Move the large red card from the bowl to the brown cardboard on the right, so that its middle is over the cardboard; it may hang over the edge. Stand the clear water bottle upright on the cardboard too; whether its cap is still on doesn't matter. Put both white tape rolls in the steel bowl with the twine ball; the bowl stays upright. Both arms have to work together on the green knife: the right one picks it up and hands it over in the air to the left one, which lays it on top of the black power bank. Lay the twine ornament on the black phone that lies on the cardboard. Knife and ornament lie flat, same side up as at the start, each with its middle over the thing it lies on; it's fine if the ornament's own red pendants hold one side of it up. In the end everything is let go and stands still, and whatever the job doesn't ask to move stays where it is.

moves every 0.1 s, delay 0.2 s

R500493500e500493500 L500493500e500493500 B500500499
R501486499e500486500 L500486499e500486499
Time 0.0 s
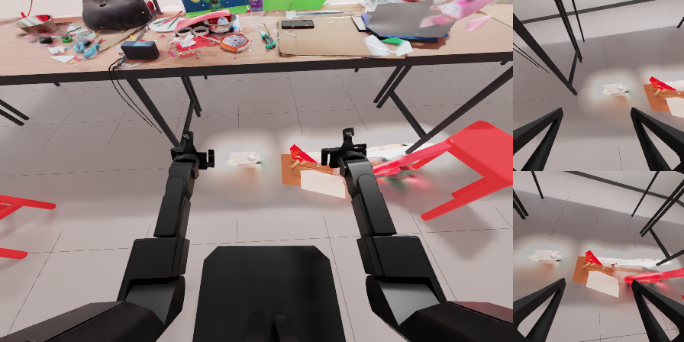C559 R579629351511552585598482499099e584606233 L441629351492552585599512502099e436607233

R501480499e500479499 L500479499e500479499
R500474500e500473500 L499474500e500473500
R500470500e500469500 L499469500e500469500
R500466500e500465500 L500466499e500465500
R500462500e500461500 L500462500e500461500
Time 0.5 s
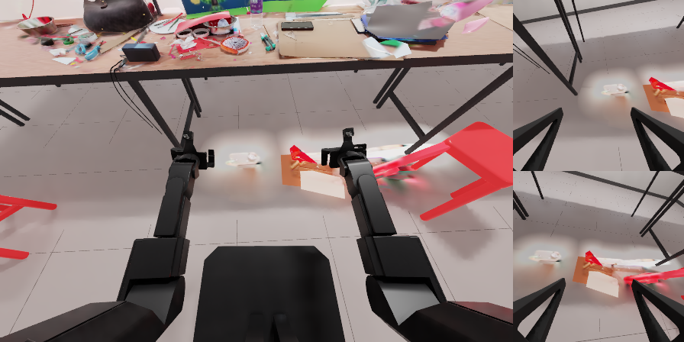C560 R574625348510552585598482499099e580602230 L437625348492552585599512502099e432603230

R500457501e500458499 L500459501e501458500
R500456501e499454499 L500459500e501454499
R501456501e498450499 L500458501e501450499
R501456501e498446499 L499458501e501446499
R500456502e497442499 L499458501e503442499
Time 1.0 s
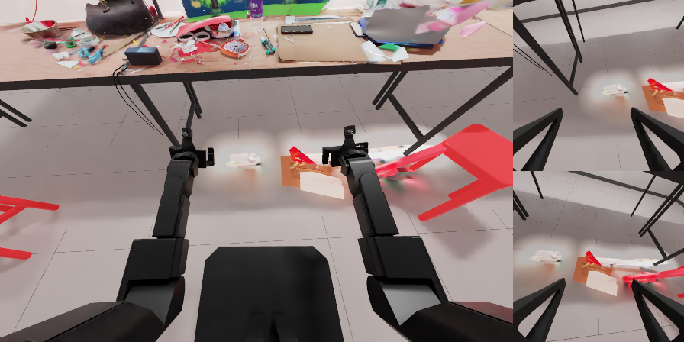C559 R575628349511553584598481499099e581608232 L438627349492553584599512502099e432608231

R500456502e495439499 L499457502e504438499
R499455502e493436499 L499456502e505435499
R500461503e492439498 L499463503e506438499
R500468503e492442498 L499469503e507441498
R500468502e491438498 L499469502e508438498
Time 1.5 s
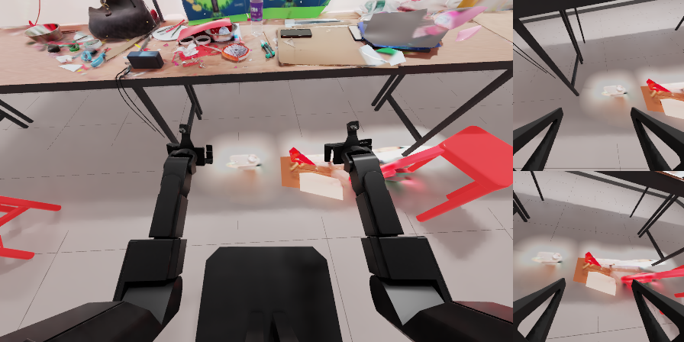C560 R575622346511553584598481499099e582606229 L437622346492553584599512502099e430607229

R500472501e491441498 L499472501e507441498
R500468501e491437498 L499468502e508437498
R500471501e491440497 L499471501e508440498
R500467501e491436498 L499467502e507436498
R500470501e491439498 L499470502e507439498
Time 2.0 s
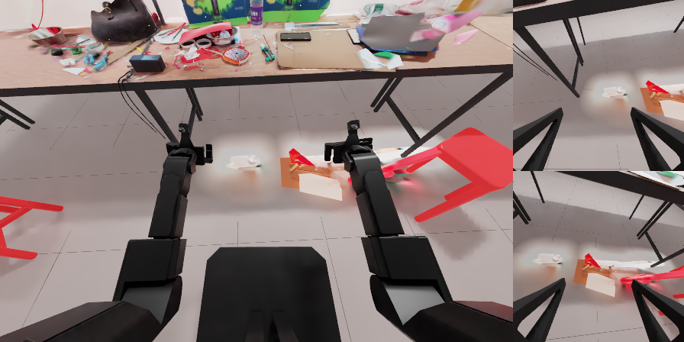C560 R574620350511553584598481499099e582604233 L437620349492553585599512502099e430605232

R500472501e491442497 L499473502e508442498
R500468501e491438497 L499469502e508438498
R501472501e491441497 L499472501e508441498
R500468501e491437498 L498467502e508437498
R501471501e491440497 L498471501e508440498
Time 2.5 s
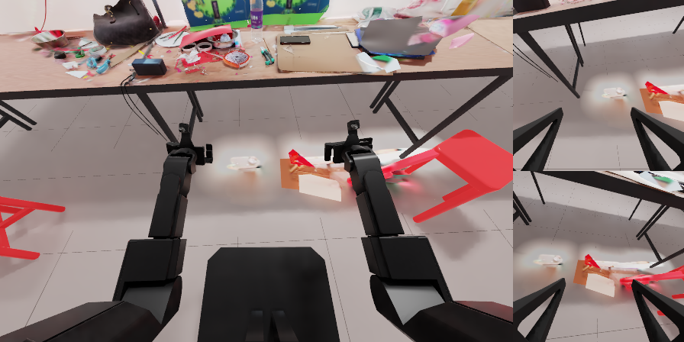C560 R575621351511552584598481499099e583606234 L438621350492552585599512502099e431606233

R500466501e491436498 L498467502e508436498
R501470501e491439498 L498470502e508439498
R500472502e491442497 L498472502e508442498
R500469501e491438497 L498469502e508438498
R500472501e491441497 L499472501e508441498
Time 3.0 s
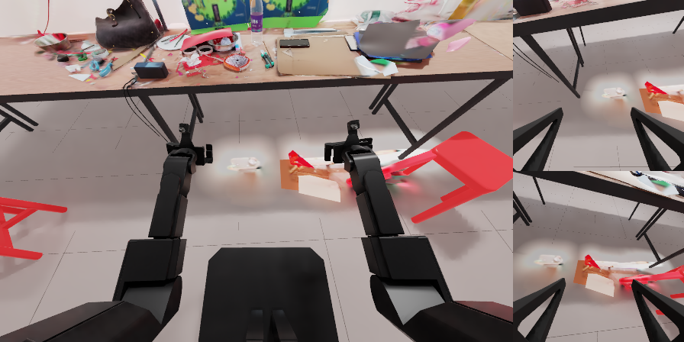C560 R576621351511552584598481499099e584606234 L439621351492553585599512502099e432607233

R500468501e491437497 L499468502e508437498
R500471501e491440497 L498471501e508440498
R500467501e491436497 L498467502e508436498
R500470501e491439497 L498470501e508439498
R500472502e491442497 L498473502e508442498
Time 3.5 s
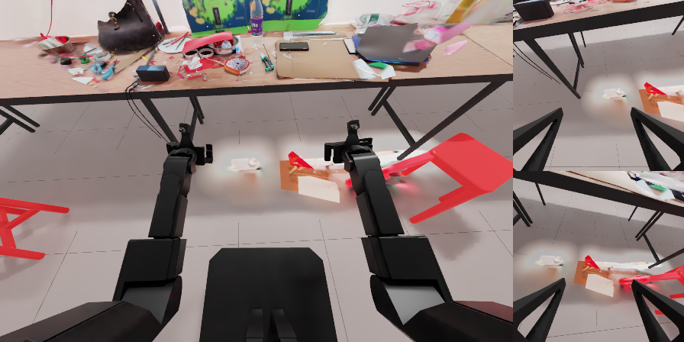C560 R579622353510553584598481500099e587606236 L442622351491553585599512502099e435607234

R500469501e491438497 L498469502e508438498
R501472501e491441497 L499472501e508441498
R500468501e491437497 L499468502e508437498
R501471501e491440497 L498471501e508440498
R500467501e491436497 L498466502e508436498
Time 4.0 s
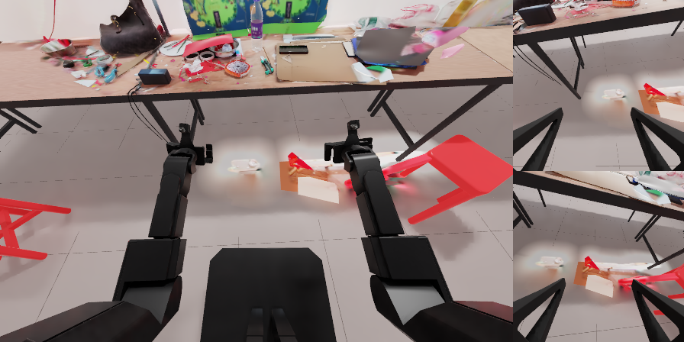C560 R578622351510552585598481499099e586607234 L440622349492553585599512502099e434608232

R501470501e491439497 L498470501e508439498
R500473502e491442497 L498472502e508442498
R501469501e491439497 L498469502e508438498
R501472501e491441497 L499472501e508441498
R501468501e491437497 L499468501e508437498
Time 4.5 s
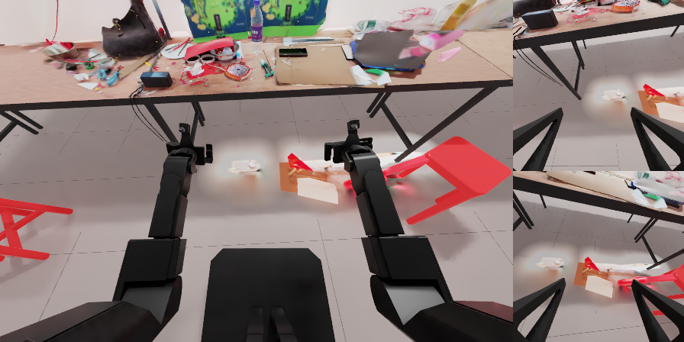C560 R574623350511552585598481499099e581608233 L437623350493552585599512501099e429609233

R501471501e491440497 L498471501e508440498
R501467501e491436497 L498467502e508436498
R501470501e491439497 L498470502e508439498
R500472502e490443497 L499473502e508442498
R500472501e490442497 L498472502e508441498
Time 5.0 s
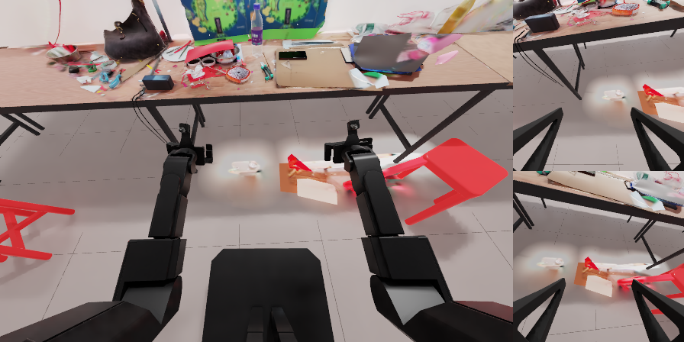C560 R575624348511553584598481499099e583608231 L438623346492553584599512502099e431609229

R501475501e491444497 L498475501e508444498
R501478501e491447497 L498478501e508447498
R501482500e491450497 L499481501e508450498
R501485499e491453498 L499482500e507452498
R500485499e491456498 L498482500e506455498
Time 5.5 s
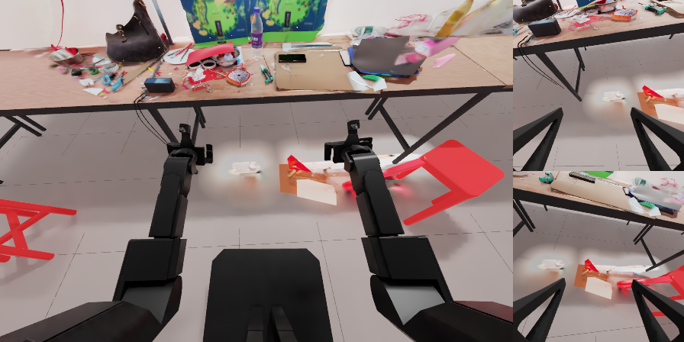C560 R580618355511551585598481499099e587603237 L443619354493552585599512501099e435604237

R500485499e491459498 L498483499e506458498
R500485499e492462498 L499483500e506461498
R501484499e494464498 L500483499e506464498
R501484500e495467499 L502483500e506467499
R500484499e496470499 L502483500e505470499
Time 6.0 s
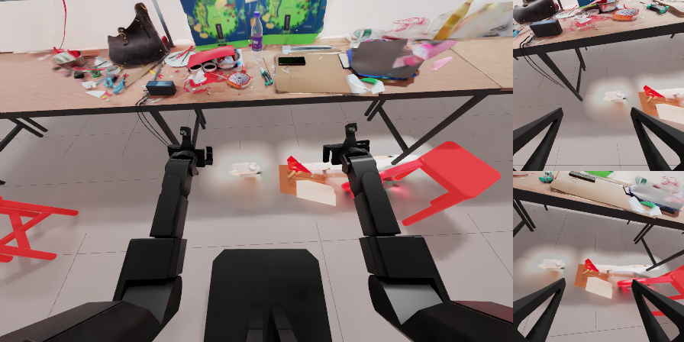C560 R576623351511552585598482498099e581604233 L438623352493552585599513501099e431605234

R499484499e496472499 L501484500e504472499
R500484499e498475499 L500483500e502475499
R500484499e499478499 L500483500e502478499
R500485499e499481499 L500483500e501481500
R500486500e499484499 L500485500e501484499
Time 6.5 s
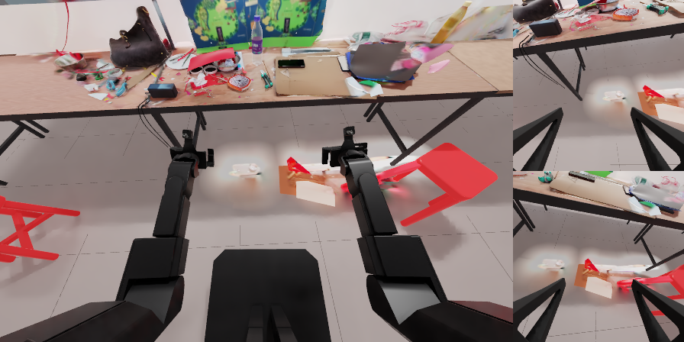C560 R577632350510552585598482500099e584610232 L439632348491553585599512502099e435611230

R500489500e499487499 L500488500e501487500
R500492500e499490499 L501491500e501490500
R500495500 L501494500
R499497500 L501497501
R499498500 L501498501
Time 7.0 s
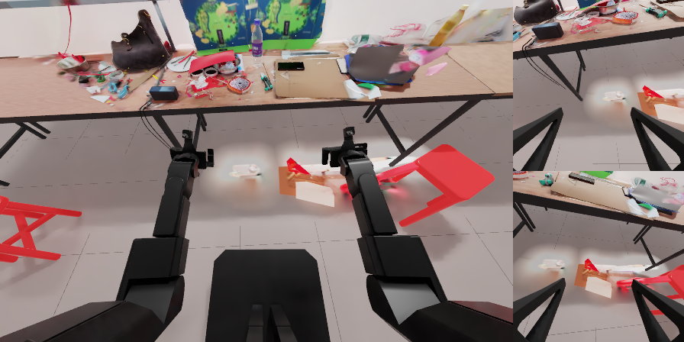C560 R578632351510552585598482500099e584610233 L440632350491553585599512502099e436611232

R499497500 L501498501
R499498500 L501498500
R499498500 L501498501
R500498500 L501498500
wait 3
R500491488500500501500 L500492487499502499500
R500484476500500502500 L500484474498504499500
R500471460501500504500 L498474457499505499500
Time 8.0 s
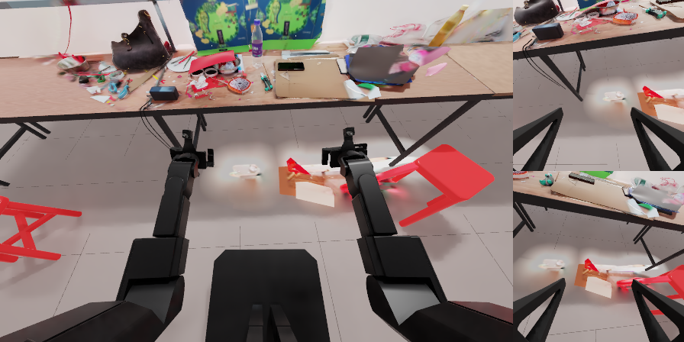C560 R577629351510553585598482500099e584607232 L440628350492553585599512502099e434607231

R500461454502499505500 L492467450499506499500
R501454451504499505500 L491461447499507500500
R503453451504499504500 L492459448499507500500
R502454451503499503500 L494458448500507499500
R501455450503499504500 L495460447500507500500
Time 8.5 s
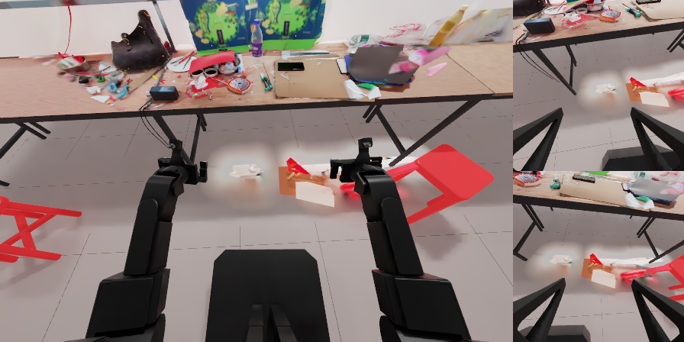C560 R577619330506556583600490500099e585606213 L441618328505558581599505490099e428604213

R501455451503499504500 L495462446499507500500
R501456450503499503500 L496462447499507500500
R500460459503499503500 L495467456499506501500
R500467465502499502500 L496472464499505501500
R500478483 L497483482500503502500
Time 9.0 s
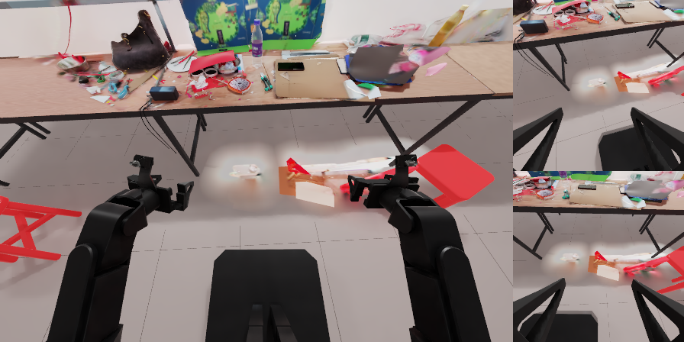C560 R578603304501556583600498500099e587599191 L441602302517561577598499479099e419595191

R500487495 L497492493
R499493502 L498497500
R499493502 L497498501
R499493502 L497498501
R499493503 L497498501
R499493502 L498498501
R499495502 L499498501
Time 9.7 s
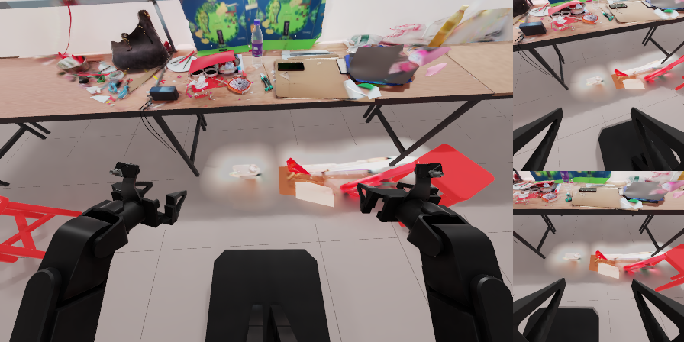C560 R578598297500556583600499501099e588595183 L440597295520561576597500475099e416589184

R499497501 L499499500
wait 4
B505501500
B510502501
B515503502
B518503502
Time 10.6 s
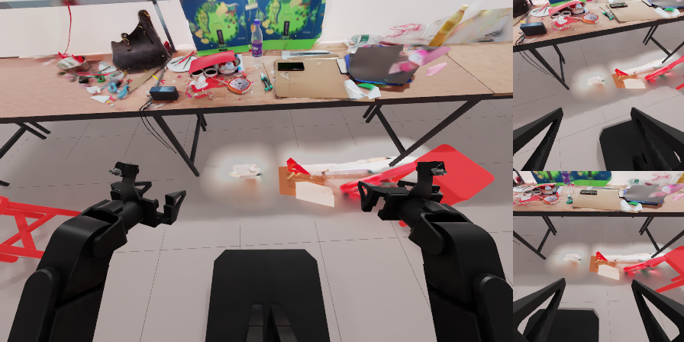C560 R578597298500555584600499501099e588595184 L440597295520562576597500475099e415589185

B520504502
B520504502
B520505502
B520505503
B521505503
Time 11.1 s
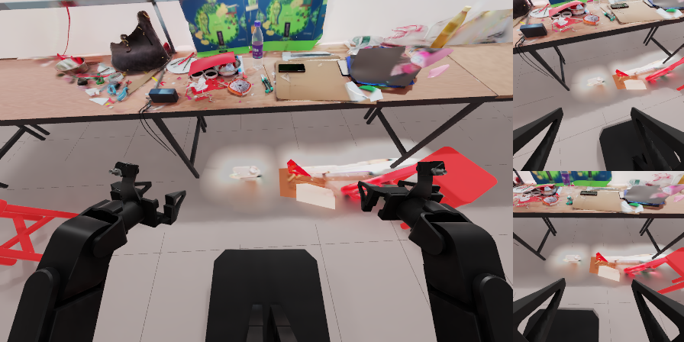C560 R579595297500555584600499500099e589593183 L441596295520562576597500474099e416588185

B521505503
B521504503
B521504503
B520504503
B520504503
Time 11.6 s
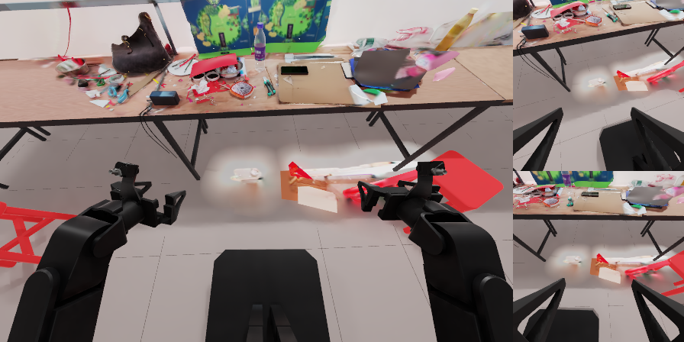C560 R578600300500555584600499501099e588598186 L440601297520562576597500475099e414593187

B520505502
B520505502
B520505502
B520505503
B520504503
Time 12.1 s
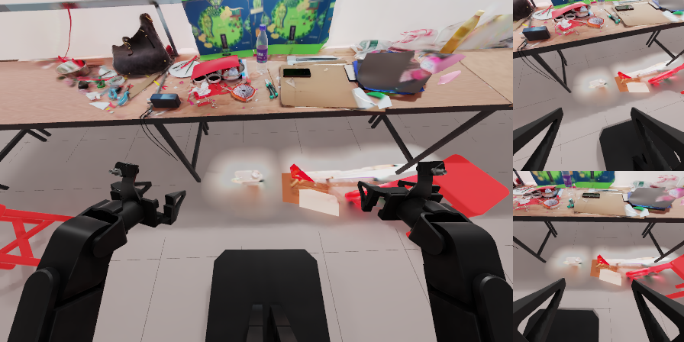C560 R579600296501555584600499499099e587598181 L441600295521562576596500473099e413592185

B521504503
B521504503
B521505503
B521505503
B520505502
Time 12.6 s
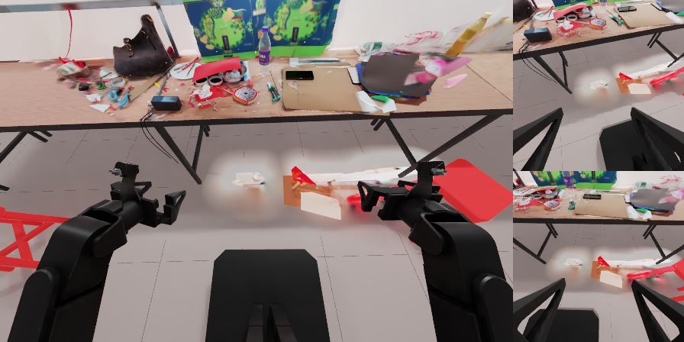C560 R575597297500555584600499501099e585595182 L437597294520562576597500475099e412589184

B520505502
B520504503
B520504503
B520504503
B520504503
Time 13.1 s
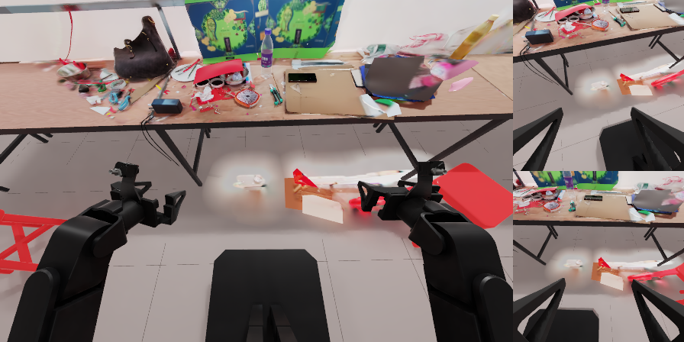C560 R575598301499555584600499502099e586596187 L437598297519562576597500476099e413590187

B521505503
B521505502
B521505502
B521505503
B520504503
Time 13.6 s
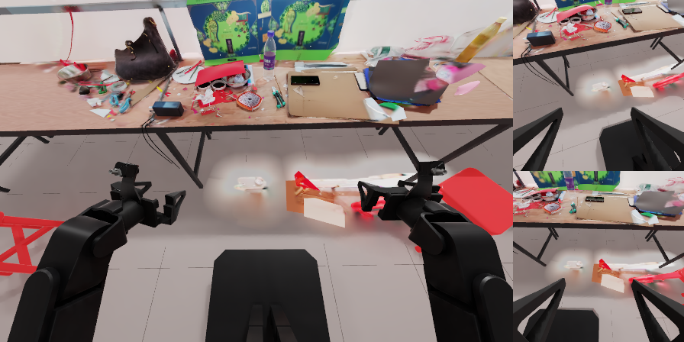C560 R578597297500555584600499501099e588595183 L440597294520562576597500475099e415589183

B520504503
B520504503
B520505502
B520505502
B520505503
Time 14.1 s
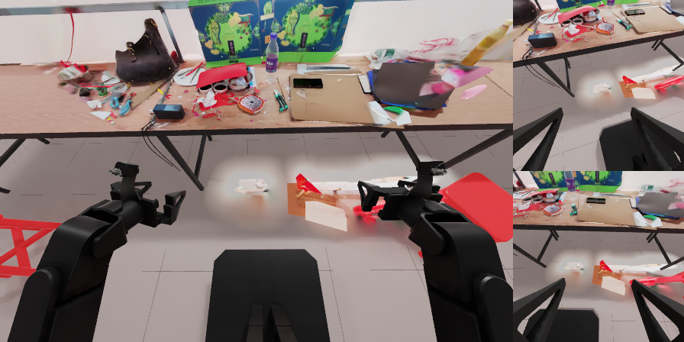C560 R578597300499555584600499502099e589595185 L440597296519562576597500475099e415589185

B521505503
B521504503
B521504503
B521504503
B520504502
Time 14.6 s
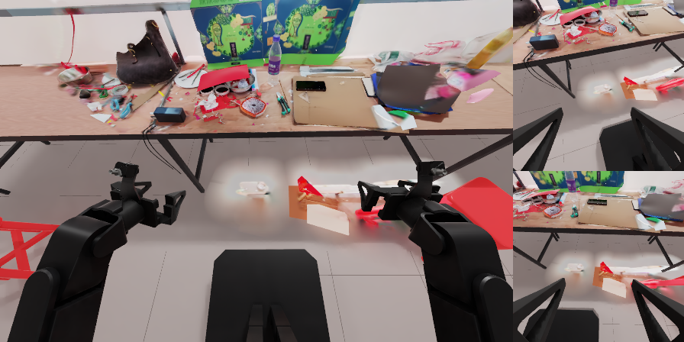C560 R576596299500555584600499501099e586594185 L438596296520562576597500475099e412588186

B520505502
B520505503
B520505503
B520505503
B521504503
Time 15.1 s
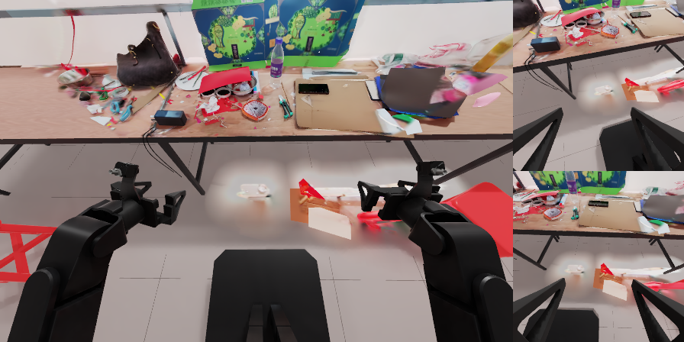C560 R578597297499555584600499501099e589595183 L440598293519562576597500475099e416590183

B521504503
B521504503
B521504502
B520505502
B520505503
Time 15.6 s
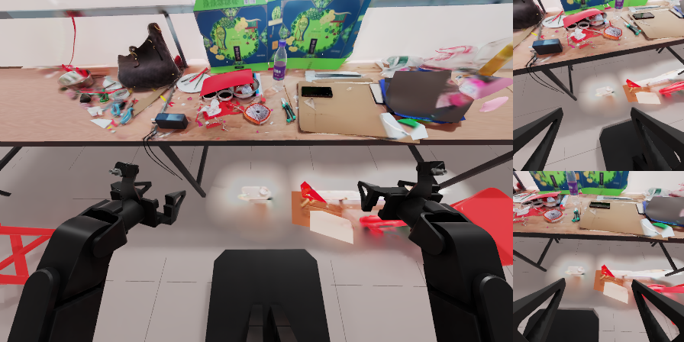C560 R576597297501555584600499500099e585595183 L438598296521562576596500474099e411590185

B520505503
B520505503
B520504503
B520504502
B521504502
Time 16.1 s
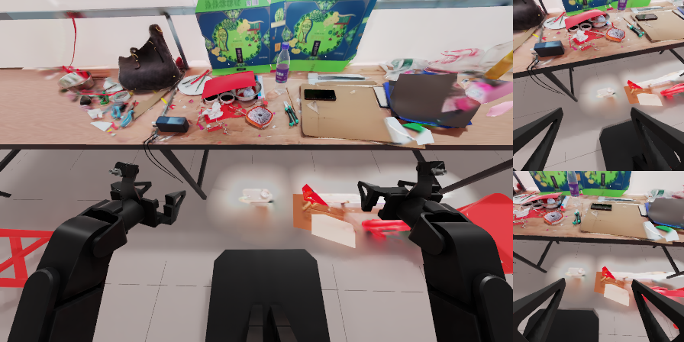C559 R577594297501555584600499500099e586592183 L439594295520562576597500474099e413586185

B521504503
B521505503
B521505503
B520505503
B520505503
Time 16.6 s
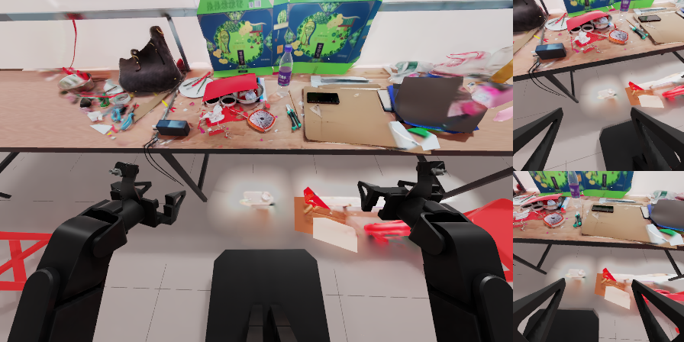C559 R578594300500555584600499500099e588592185 L440594297520562576597500474099e414586187

B520504502
B520504502
B521504503
B521504503
B521505503
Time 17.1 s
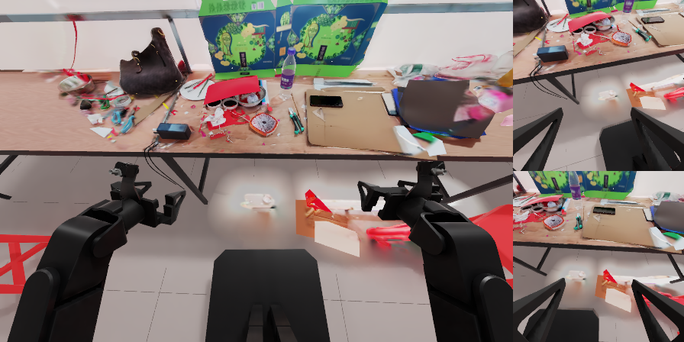C560 R581593298500555584600499501099e591591184 L443594294519562576597500475099e418586184

B521505503
B520505502
B520504502
B520504503
B520504503
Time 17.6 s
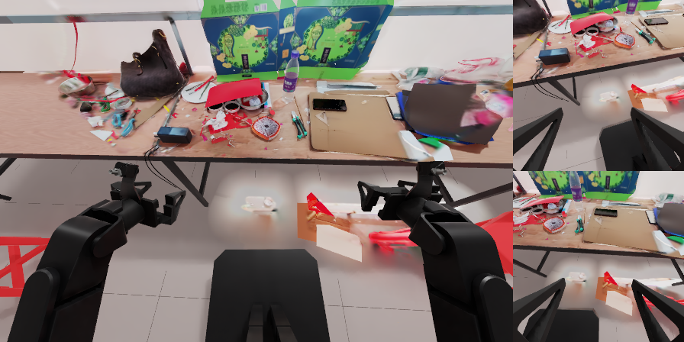C560 R579599298501555584600499500099e588597183 L441599296520562576597500474099e415591186

B520504503
B521505503
B521505503
B521505503
B521505502
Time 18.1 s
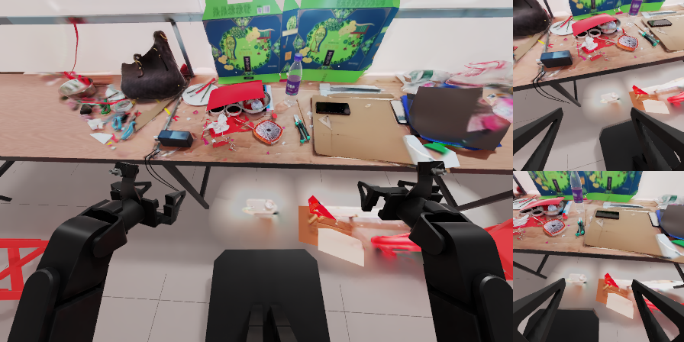C560 R574596298500555584600499500099e584594183 L436596295520562576597500474099e410588185

B520504502
B520504503
B520504503
B520504503
B521505503
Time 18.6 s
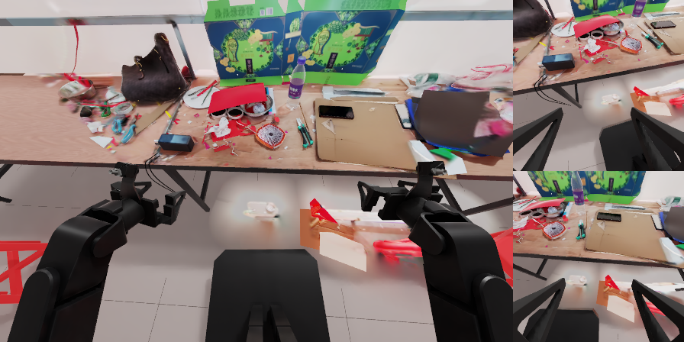C560 R577600296500555584600499501099e588598182 L439600293519562576597500475099e414592182

B521505503
B521505502
B521504502
B520504503
B520504503
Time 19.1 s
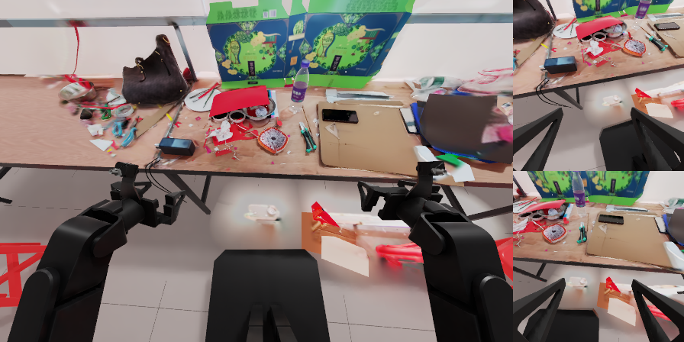C561 R578599297499555584600499501099e588597182 L440599293519562576597500475099e415591182

B520504503
B520505503
B520505503
B521505502
B521504502
